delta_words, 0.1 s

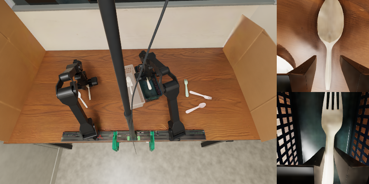R 58 865 569, 1 100 0, 97 -1 26, 11. L -389 886 514, 0 100 2, 97 0 25, 36. Camera 915, -1 88 48, 100 1 0

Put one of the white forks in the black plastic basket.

R down 5 away 1 tipaway 0 close 11 L right 1 down 5 near 2 tipaway 0
